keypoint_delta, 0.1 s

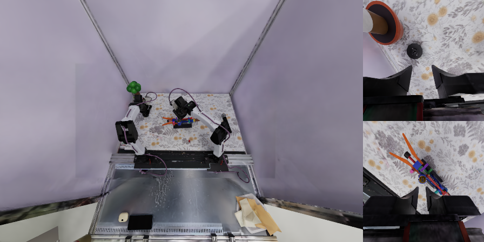R -16 775 485, -39 85 35, 66 0 75, 24. L -347 854 594, 5 84 53, 92 17 -36, 58. Camera 972, 0 87 50, 100 0 0

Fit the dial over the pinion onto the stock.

R500500500503500503497500497 L482510515487502510482485512
